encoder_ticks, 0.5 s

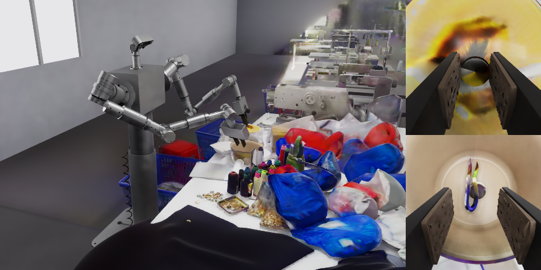R joints 162 -126 -83 -41 15 69 -31, 478 234 121, 20 51 -84, 95 -32 3, 36. L joints 68 102 -102 -114 -8 112 -11, 446 490 166, 34 0 -94, 1 -100 0, 23. Camera 933 -1678 887, -32 88 -34, 94 34 0
3892,613,1108,1585,2221,2832,1695,36,2825,3203,883,748,1961,3317,1926,23

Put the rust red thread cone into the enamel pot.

3907,722,998,1514,2194,3050,1574,35,2825,3203,883,748,1961,3317,1926,0
